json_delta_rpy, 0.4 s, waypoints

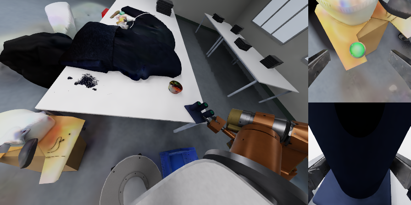R 315 -763 88, 94 17 -30, 18 -98 0, 58. L 548 700 128, 24 -36 -90, -82 -57 0, 74. Base. Head -29 64. Camera 331 -23 703, 35 -42 -84, -40 -88 27

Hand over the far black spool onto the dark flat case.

{"right": {"position": {"x": 0.1, "y": -1.9, "z": -22.3}, "rotation": {"roll": 0.0, "pitch": -0.1, "yaw": -0.3}, "grip": 0.57}, "left": {"position": {"x": 1.2, "y": 4.9, "z": -76.7}, "rotation": {"roll": 0.0, "pitch": 0.2, "yaw": 0.5}}, "base": {"forward": 0.0, "left": 0.0, "turn_left": 0.1}}
